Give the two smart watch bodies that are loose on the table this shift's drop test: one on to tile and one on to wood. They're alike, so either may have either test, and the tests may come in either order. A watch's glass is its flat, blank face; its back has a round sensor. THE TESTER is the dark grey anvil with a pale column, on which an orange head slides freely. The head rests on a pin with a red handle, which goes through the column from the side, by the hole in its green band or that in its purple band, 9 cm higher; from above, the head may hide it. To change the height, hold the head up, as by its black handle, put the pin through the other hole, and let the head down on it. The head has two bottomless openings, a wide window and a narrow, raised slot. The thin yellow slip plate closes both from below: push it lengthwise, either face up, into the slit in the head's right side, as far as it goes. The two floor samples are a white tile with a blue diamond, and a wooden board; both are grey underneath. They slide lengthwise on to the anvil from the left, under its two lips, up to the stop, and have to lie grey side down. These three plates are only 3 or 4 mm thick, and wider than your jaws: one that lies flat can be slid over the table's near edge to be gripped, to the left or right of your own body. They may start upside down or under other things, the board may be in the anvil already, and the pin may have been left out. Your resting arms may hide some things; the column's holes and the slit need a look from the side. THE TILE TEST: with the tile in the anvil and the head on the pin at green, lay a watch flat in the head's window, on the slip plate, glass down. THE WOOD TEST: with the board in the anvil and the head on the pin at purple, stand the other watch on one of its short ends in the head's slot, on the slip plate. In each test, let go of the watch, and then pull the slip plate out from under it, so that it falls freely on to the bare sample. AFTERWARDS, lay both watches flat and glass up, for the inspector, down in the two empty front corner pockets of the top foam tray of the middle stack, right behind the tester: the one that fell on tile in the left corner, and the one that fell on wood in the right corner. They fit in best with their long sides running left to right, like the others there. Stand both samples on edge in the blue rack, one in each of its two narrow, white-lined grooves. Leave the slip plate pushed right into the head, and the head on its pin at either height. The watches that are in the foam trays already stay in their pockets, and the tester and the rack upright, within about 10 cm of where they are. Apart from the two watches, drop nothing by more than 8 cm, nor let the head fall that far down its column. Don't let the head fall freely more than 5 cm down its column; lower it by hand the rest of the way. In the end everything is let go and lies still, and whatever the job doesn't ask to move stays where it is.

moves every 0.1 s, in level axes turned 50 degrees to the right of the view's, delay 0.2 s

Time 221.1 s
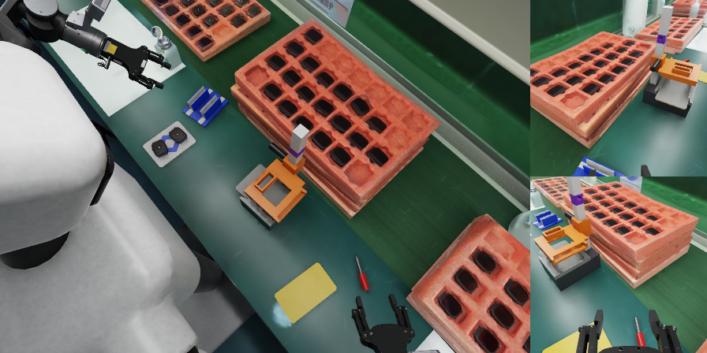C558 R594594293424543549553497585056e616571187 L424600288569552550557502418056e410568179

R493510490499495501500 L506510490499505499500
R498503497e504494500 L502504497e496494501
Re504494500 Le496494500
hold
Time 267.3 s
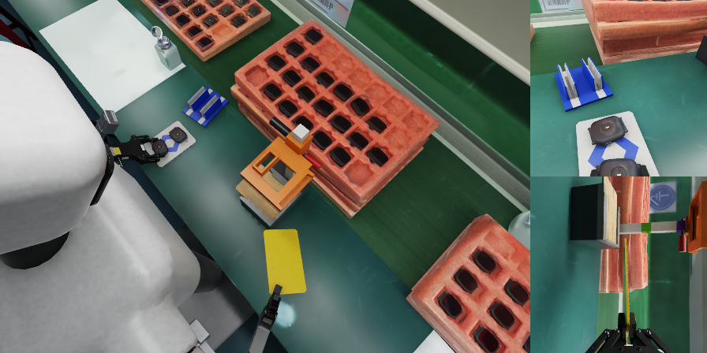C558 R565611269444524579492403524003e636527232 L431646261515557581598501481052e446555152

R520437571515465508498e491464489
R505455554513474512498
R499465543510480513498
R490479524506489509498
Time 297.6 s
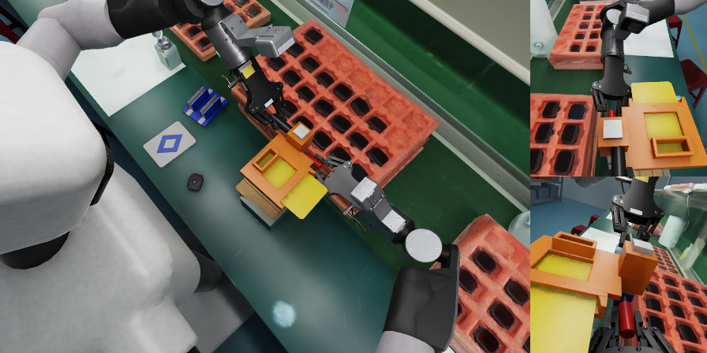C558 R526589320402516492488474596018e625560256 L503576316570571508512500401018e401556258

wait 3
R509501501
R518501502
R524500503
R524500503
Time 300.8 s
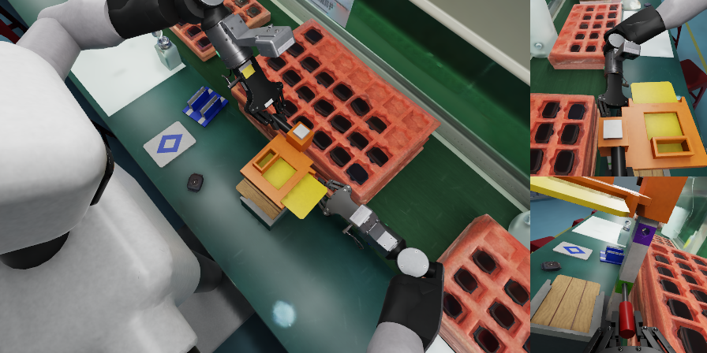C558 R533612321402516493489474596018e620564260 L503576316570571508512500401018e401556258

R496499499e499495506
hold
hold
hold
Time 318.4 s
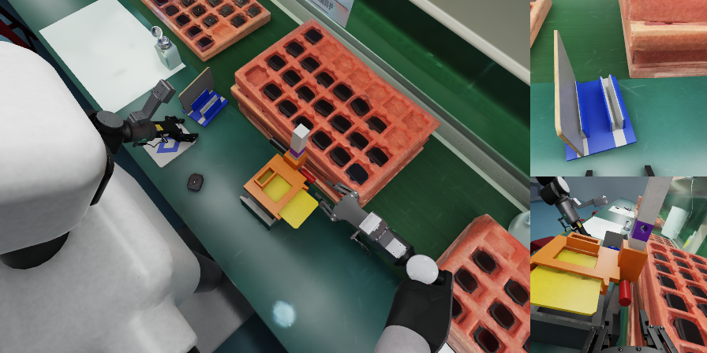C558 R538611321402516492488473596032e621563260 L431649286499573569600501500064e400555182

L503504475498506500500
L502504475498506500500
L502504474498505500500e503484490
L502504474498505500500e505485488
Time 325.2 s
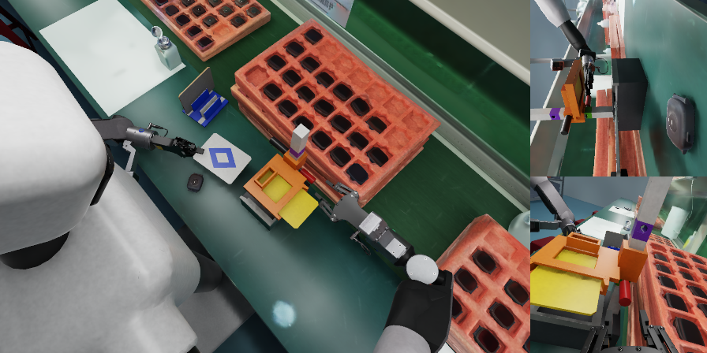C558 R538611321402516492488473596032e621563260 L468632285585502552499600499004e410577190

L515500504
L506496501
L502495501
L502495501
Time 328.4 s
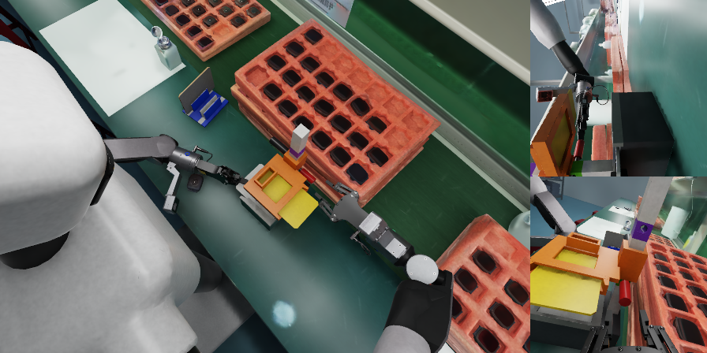C558 R538611321402516492488473596032e623562259 L501633292588500548499600500004e421591198

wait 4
R510502494506502499492 L502499500500501500519
R519503488513503499492 L502500500500501500519
R533505478520506498495 L501500500500500500515
R541506472525508498500
R545506467527508497500
R542506468527508497500
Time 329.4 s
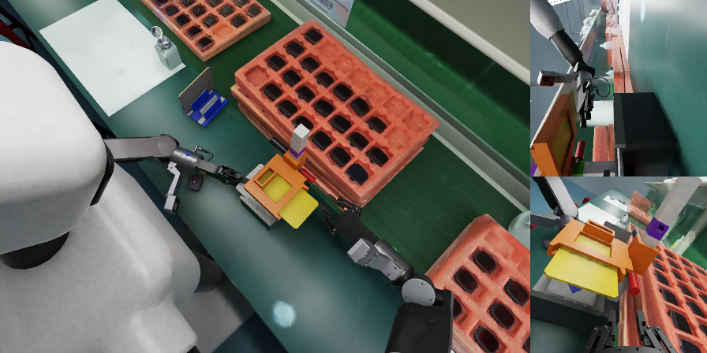C558 R550613315402519506495447584025e629558249 L502632292588500548500600500021e421591198

R532501468529508498500e514489449
R526499465532508499500e512487452
R512495463536507499500e510480460
R501490461541507498500e510473469
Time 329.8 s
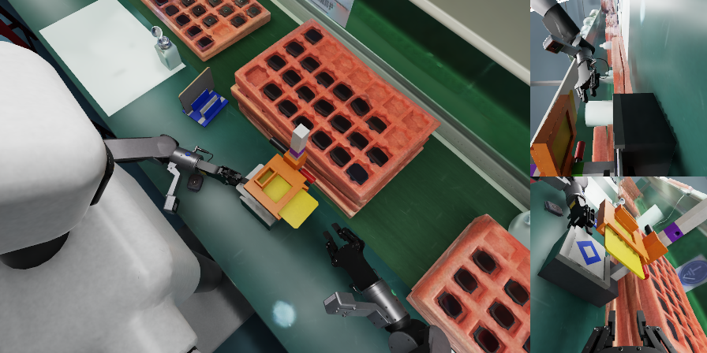C558 R561614307404519522500423563025e635552235 L502632292588500548500600500021e421591198

R483481459545504499500e508473478 L489501494
R467474457547502500500e505479485 L478500489
R461476463536499501500e502491491 L468492485492497497540
R466485476521499501500 L465482483485494493540
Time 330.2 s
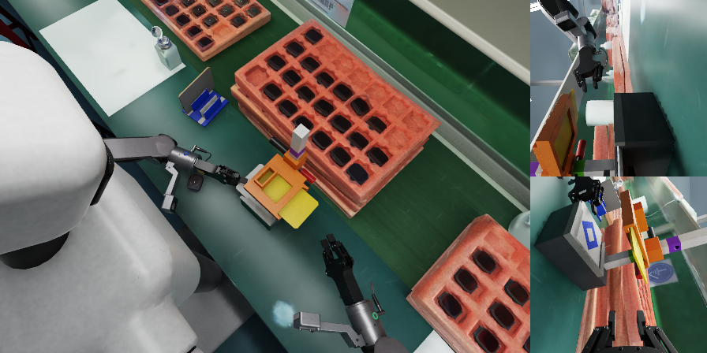C558 R558612300408508539499402519025e637548227 L498632290588500548500600500021e419588195

R474493495509501501500 L466477481479491492538
R477497504503501501500 L467475481476490491519
R479498507 L470479478476489491508
R481497508 L472486477475487492500
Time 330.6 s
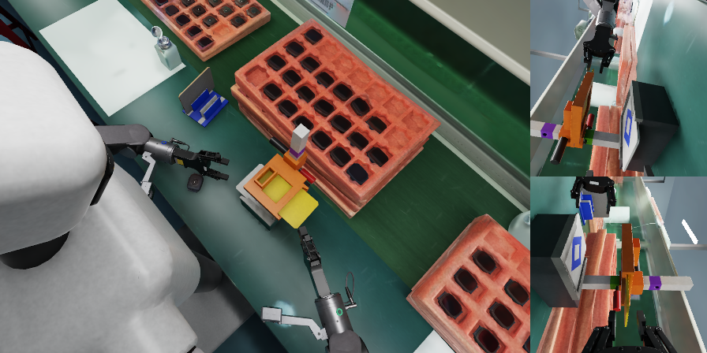C558 R547609295408500539500400500025e637549224 L483623285581504559514595473069e413576185

R488497505501500501475 L475498474475486495500
R495497502501500501475 L478506472476485496500e492451477
R499499501500499500486 L483513473475487495500
L488517475474490493500
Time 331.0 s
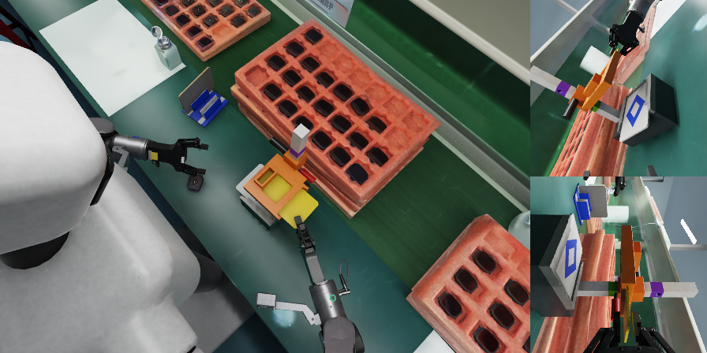C558 R542608297408499540500400500003e636553224 L471621277567520571532579448070e409559174

L493519480475493490500
L496520482476495487500
L499521486476498485500
L501523486476499484500e486501517
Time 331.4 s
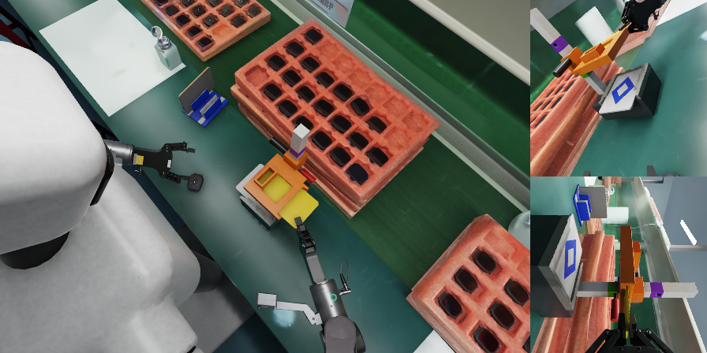C558 R542608297408500539500400500003e636553224 L467629269563536569550550429070e405548173

L502521489478500485500e488505517
L502519491480499486500
L501514494486500490500
L501510495490501493500
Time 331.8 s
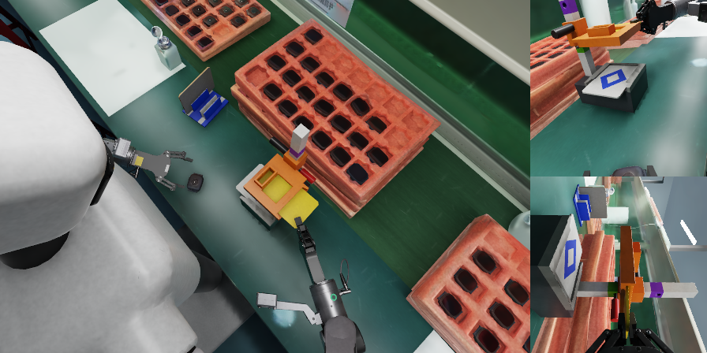C558 R542608297408500539500400500003e636553224 L468637264571542557559511420070e400548179

L501505498495500497500
L500502500
hold
hold
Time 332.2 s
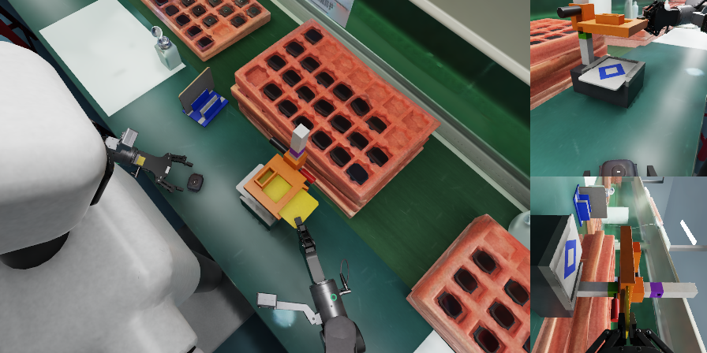C558 R542608297408500539500400500003e636553224 L468640263573542554559501419070e398550183

hold
L506509503
L511518507
L510519508
L507515507
L503509504501501500460
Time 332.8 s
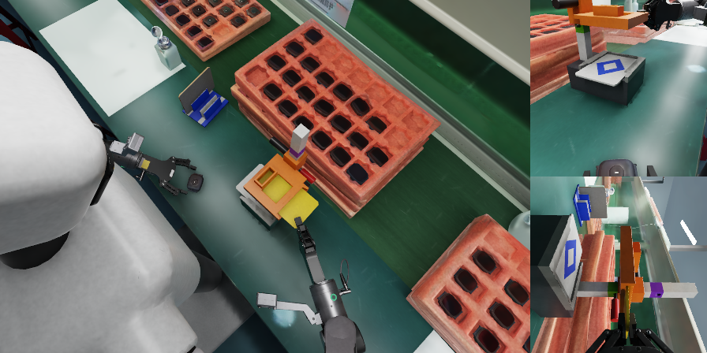C558 R542608297408500539500400500003e636553224 L471645265573542553559501419070e400555183

L501504502500501500460
L500501501500500500460
L501500499500500500460
L500500499500500500460
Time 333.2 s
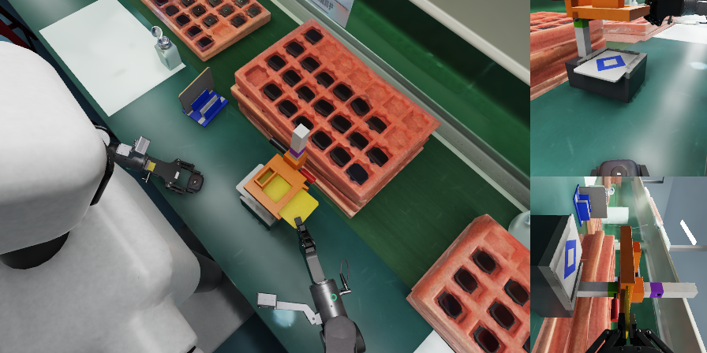C558 R542608297408500539500400500003e636553224 L472647266574542553558501419052e401559183

L500500499500500499460
hold
hold
hold
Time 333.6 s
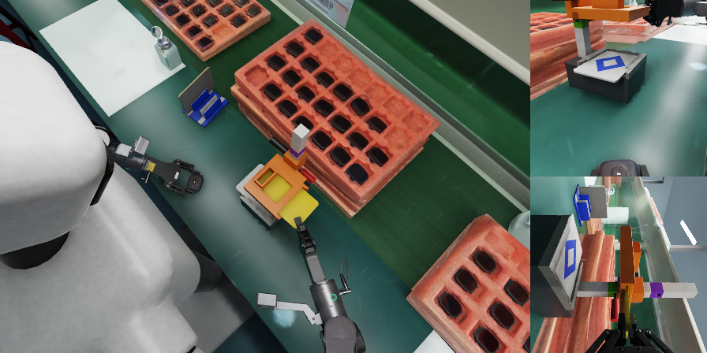C558 R542608297408500539500400500003e636553224 L472647266574542553558501419052e401558183

hold
L502489501
L503477502500501499490
L515462507501507495490
L524455510501511492490
L530449514502513490490
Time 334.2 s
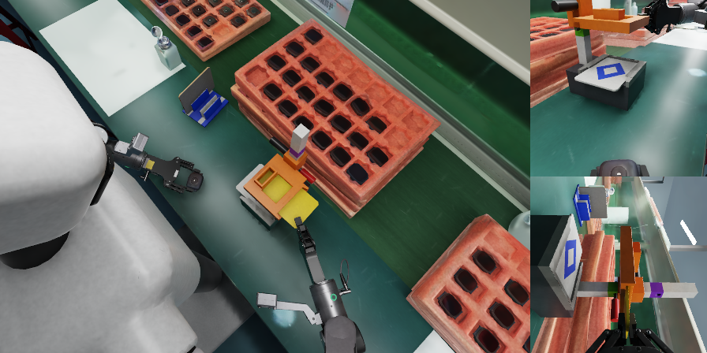C558 R542608297408500539500400500003e636553224 L474639267577540551556498417052e398555185

L531448516502513489490
L532447517502514489490e494507519
L532447516502514489490e497513518
L532447518503513490490
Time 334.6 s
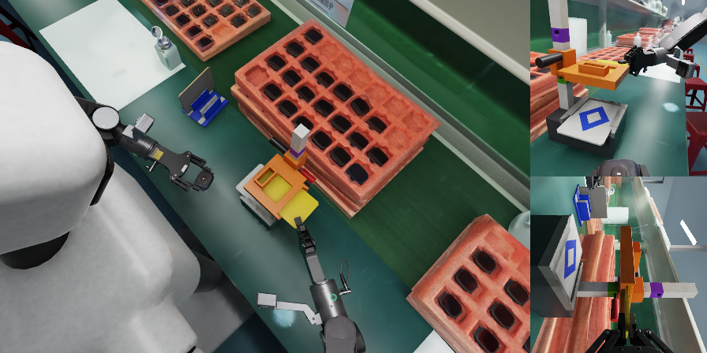C558 R542608297408500539500400500003e636553224 L487619272590526535539491408052e394554193

L532450518503513491490
L533454520503512493490
L533457521503511494490
L534464524503509498490
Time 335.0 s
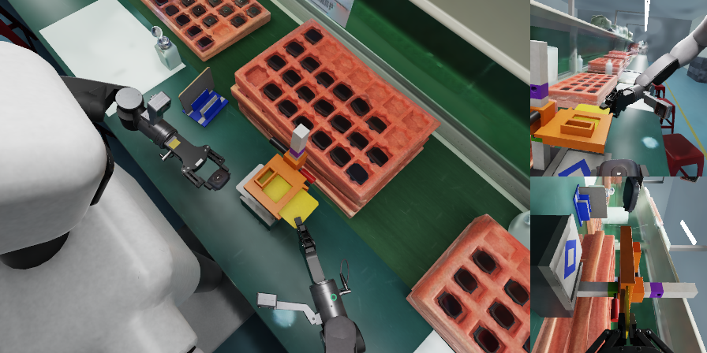C558 R542608297408500539500400500003e636553224 L499601278597515518520488403052e395563202

L534472527504508502490
L536489532506505511490
L537504538507502519490
L532509533507501518490
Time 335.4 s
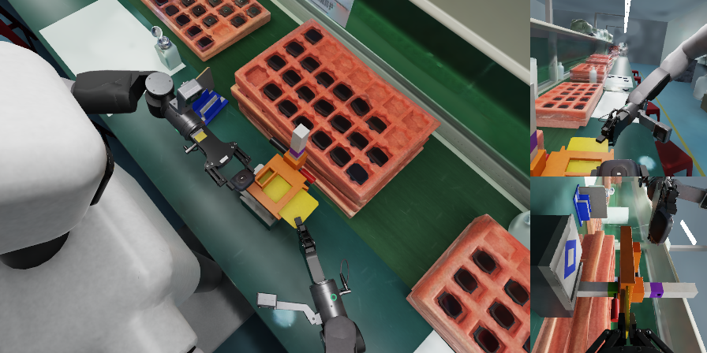C558 R542608297408500539500400500003e636553224 L513593288597521509511491401052e400575216

L526509527506501515490
L515512516503500509490
L508511507502500503490
L502509502
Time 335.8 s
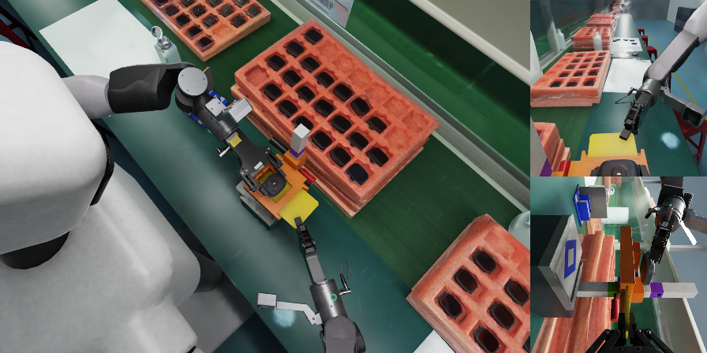C558 R542608297408500539500400500003e636553224 L523598299591541510511500401052e407583231

L501503500
hold
hold
L499500500500501501490
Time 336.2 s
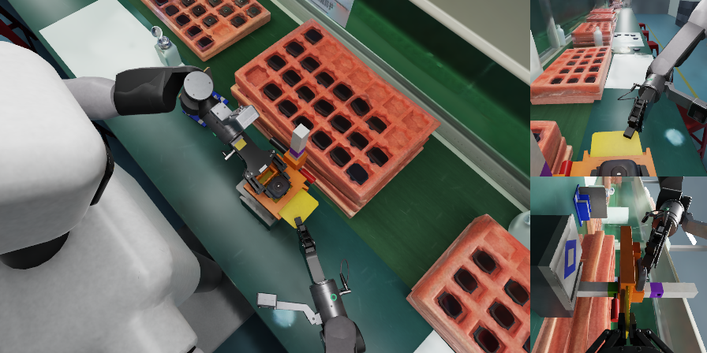C558 R542608297408500539500400500003e636553224 L523601299590542510511501401052e408584233

L499501500500501503490
L499506501
L500509500
L499507500499500500514
L500503499499500500513
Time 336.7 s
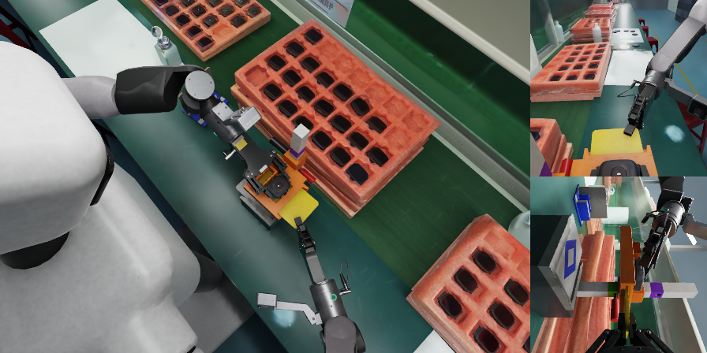C558 R542608297408500539500400500003e636553224 L523603300589544510510501401052e408583234

L499503499499500501511
hold
hold
hold
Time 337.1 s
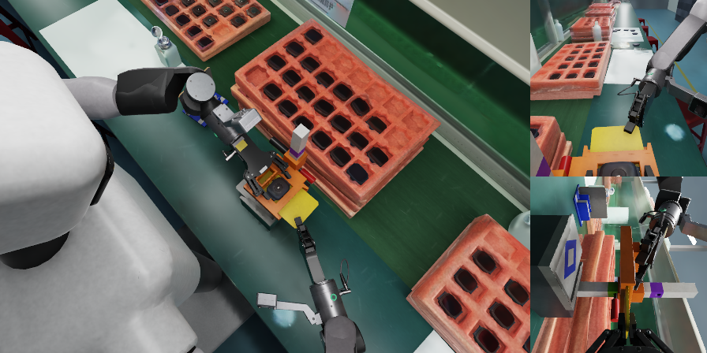C558 R542608297408500539500400500003e636553224 L523603300589544510511500401064e408583233

hold
L493491499
L487482499
L485479500
L487481500
L493489500
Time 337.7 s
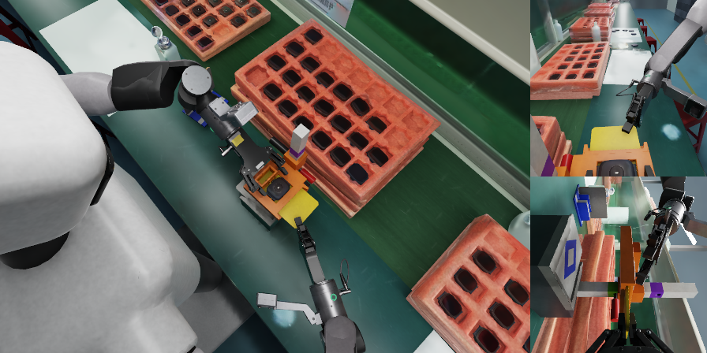C558 R542608297408500539500400500003e636553224 L519598299589545509510500401064e406581233

L497496501
hold
hold
R513499502
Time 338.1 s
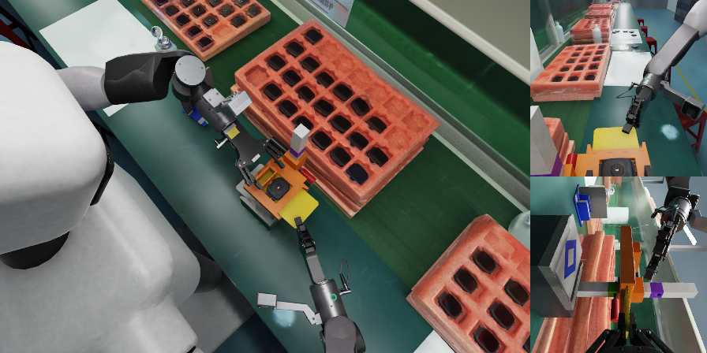C558 R542608297408500539500400500003e636552224 L518596299589545509510500401064e404580233

R526499503
R542500506
R550501507
R542501506
R530500505
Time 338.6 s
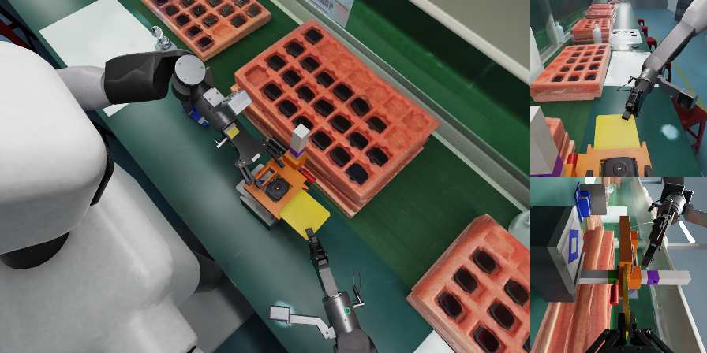C558 R556608298408499538501400500003e637548225 L517596299589545509510500401064e404580233

R515500502
R506500502
hold
hold
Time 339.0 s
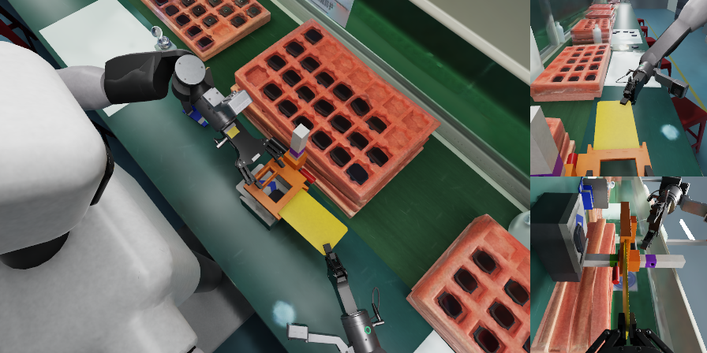C558 R563608299408500539500400500003e638546225 L517596299589545509510500401064e404579232

R496500499 L489499492501504500500
R490500498500501500498 L478498485502509501500
R481500497 L463499479503513502500
R477500496 L454500474504515503500
R474499495 L458514481504507502500
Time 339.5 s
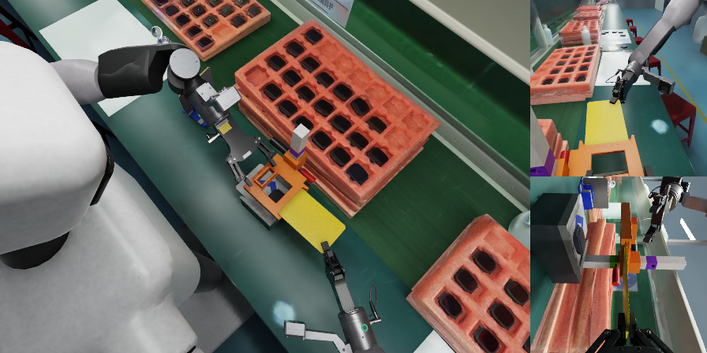C558 R560608299408500540500400499003e637547225 L510594292590544499497503400064e399573229

R472500495 L466525488503500501500
R473500495 L483542496501490498500
R474500496 L495553506501481495500
R480499497 L515551507497484492500
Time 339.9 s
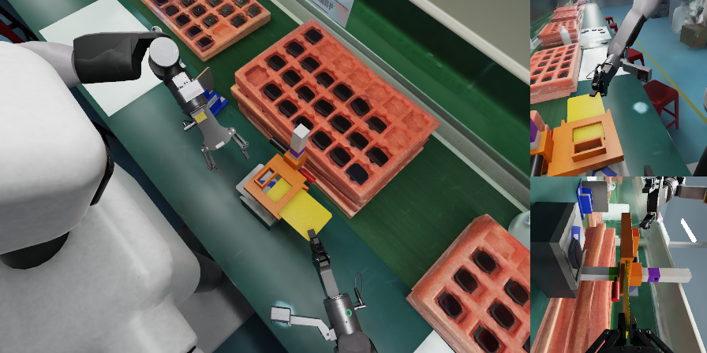C558 R550608297408500540500400499003e637549225 L497602289590544502496511401064e394566221

R486499498 L529544509495489490500
R490499499 L542528516495494487500
R491500499 L547520519495498487500
R494500499500500501520 L539512516497500490500
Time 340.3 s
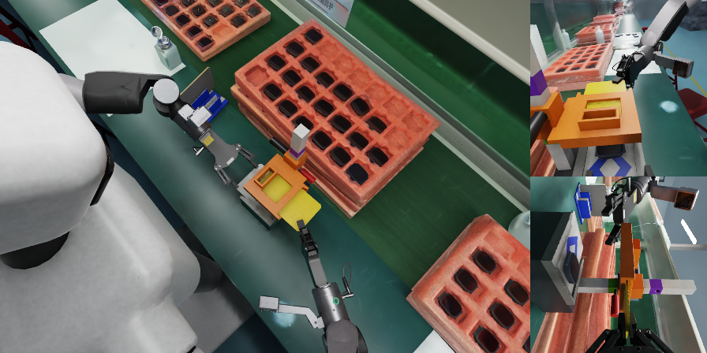C558 R543608297408500540500400499003e636552224 L506619293593533516515506401064e401576216

R497499499500500501520 L528508511498501494500
R499499499500500500516 L513504506
L505501502e507506500
R510500495 Le504503497
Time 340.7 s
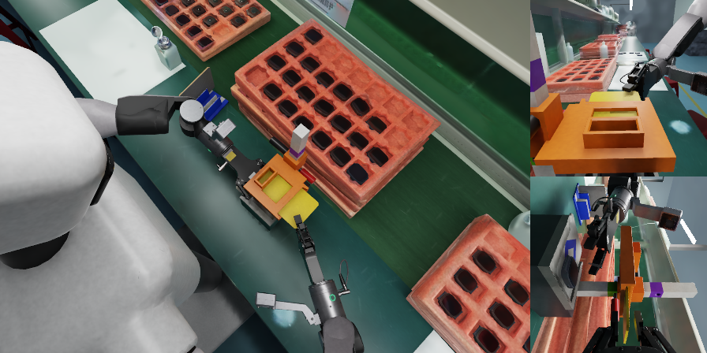C558 R542608296408499540500400499021e636552224 L518623298596524515515501401064e411588220

R520501492
R523503491
R519503492
R511503495
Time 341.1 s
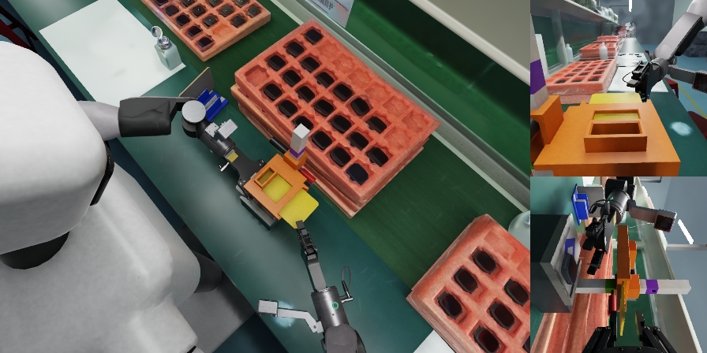C558 R548607294408499540501400499022e637549224 L518623298596524515515501401064e412589221

R505503498
hold
hold
hold
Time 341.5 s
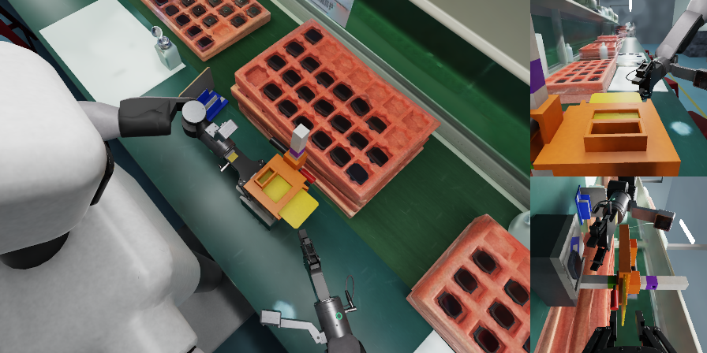C558 R550608293408499540500400499022e638546225 L518623298596524515515501401064e414590221

L507508501500502500500
L515516502500503500500
L516516502
L512514502500502499500
L506507501500501499460
L502502501500500500460
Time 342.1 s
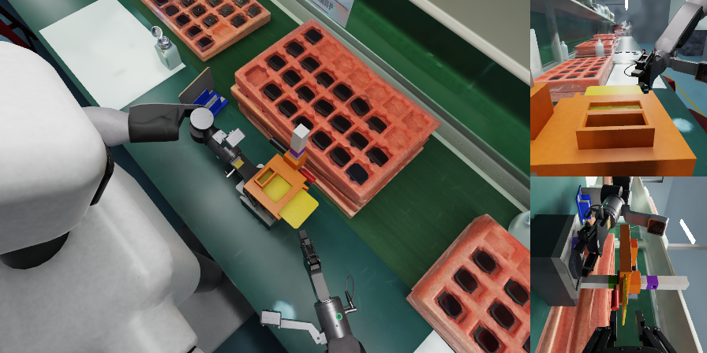C558 R550608293408500540500400499022e638546225 L523629299596524511511501401064e417592223

L500501500500500500460
L500501500500500500460
L500501500500500500460
hold
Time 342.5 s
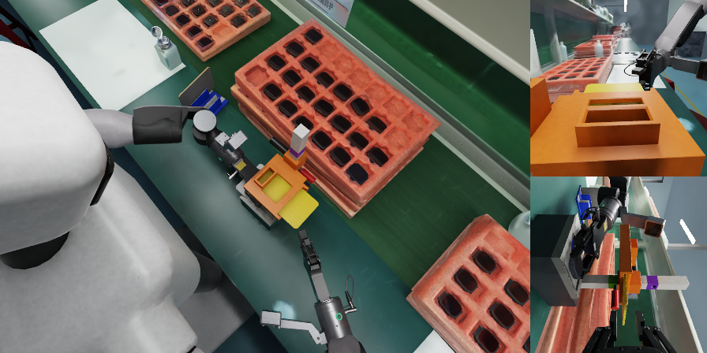C558 R550608293408500540500400499022e638546225 L523629299597523511511501401053e418592224

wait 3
L497490500500499501490
L493479501500497501490
L471474507500488502490
L452477512500480503490
L441480511500477504490
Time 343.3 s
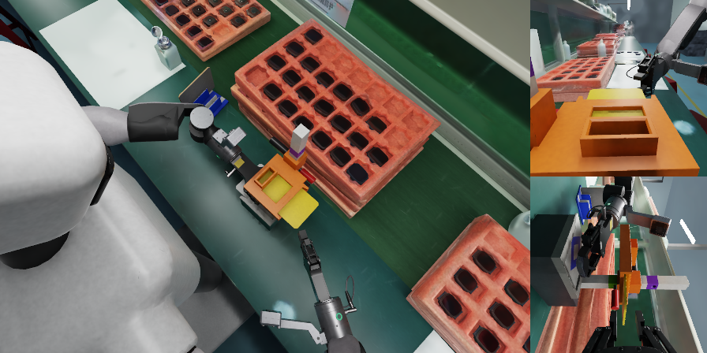C558 R550608293408500540500400499022e638546225 L519624301595525519520500402053e413588219

L441480510500476505490
L440480510499476505490e481468457
L441480509499477505490e488469459
L442481513500475504490
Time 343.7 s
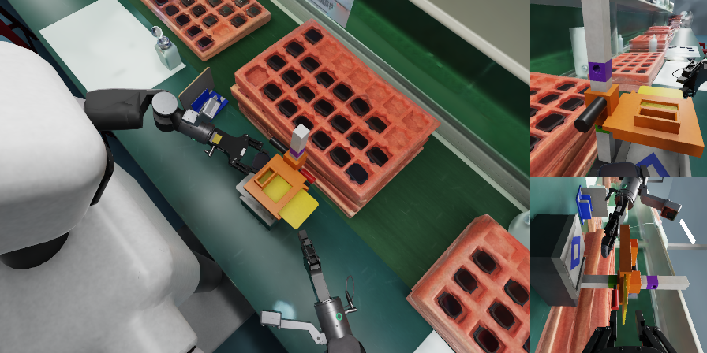C558 R550608293408500540500400499022e638546225 L494616307580531550552502415053e403577205

L444481514500475503490
L448484519500475502490
L451485524501475502490
L457487532503474499490
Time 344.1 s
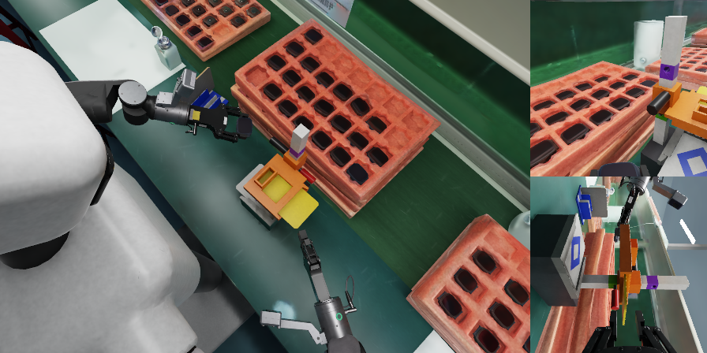C558 R550608293408500540500400499022e638546225 L470610315555536576580505440053e403571193

L461488538505473498490e529535501
L468494548506473496490
L474496556507473494490
L481499551506477494490
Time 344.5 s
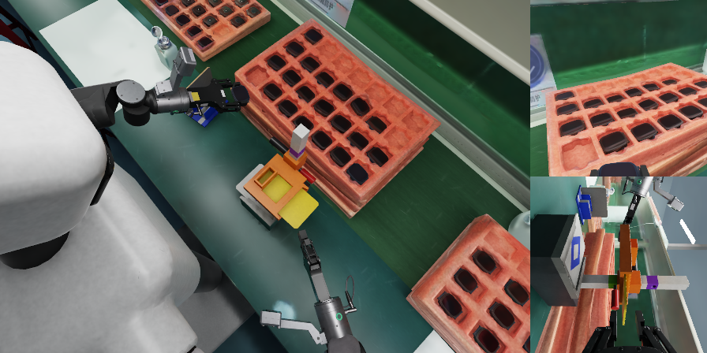C558 R550608293408500540500400499022e638546225 L452608329521531593597506476053e412581193

L487499543506481495490
L493505526504489497490
L499509512502496498490
L499506504
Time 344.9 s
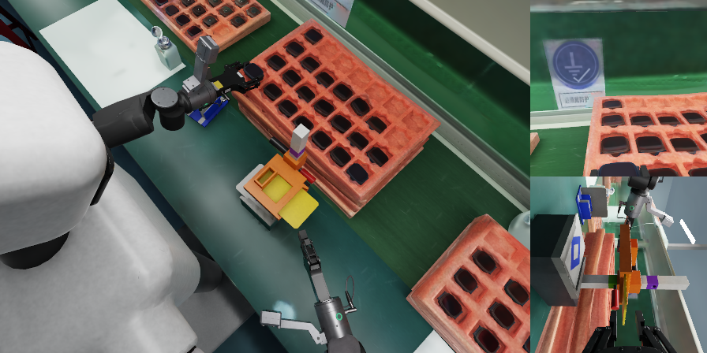C558 R550608293408500540500400499022e638546225 L446609346497524597600501503053e425594203

Le506503500
L500497501e505502499
L499497501
L499498500
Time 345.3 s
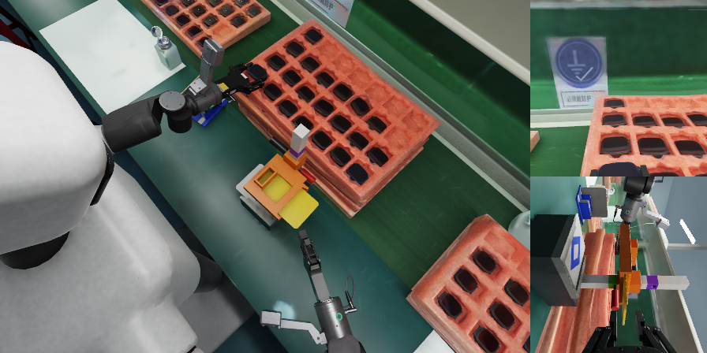C558 R550608293408500540500400499022e638546225 L446611347496524597600501503053e428596205

L499498500
L499498500
L500498500
hold
hold
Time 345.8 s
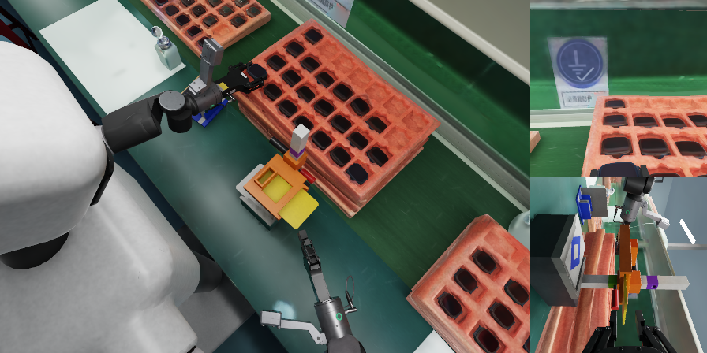C558 R550608293408500540500400499022e638546225 L445611347496524597600501504053e428596205

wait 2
L500501501
L499502501498500501490
L499507501
L499508501
L500508501500500500514
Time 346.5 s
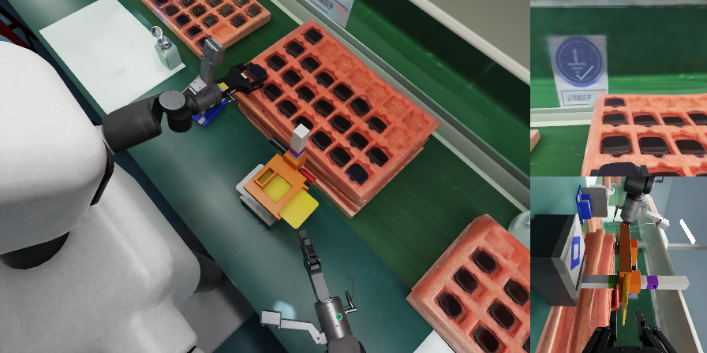C558 R550608293408500540500400499022e638546225 L445612347496525597600502504053e428597205

L501504500500500500512
L502501500500501500510
hold
hold
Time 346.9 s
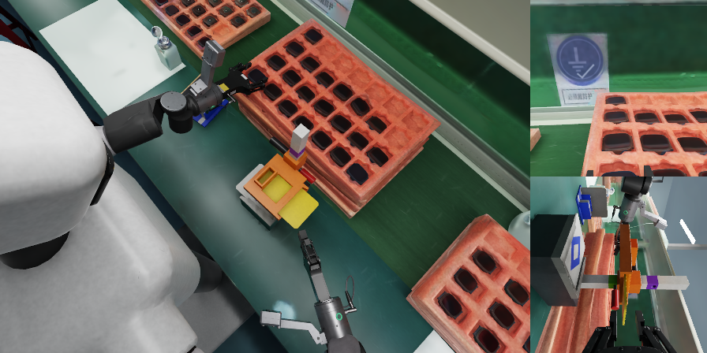C558 R550608293408500540500400499022e638546225 L445614347496525597600502504063e428597205

hold
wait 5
R510501498505499503538 L500492492
R520501496510497506538 L501483484
R532505496515497508526 L507479476505504506461
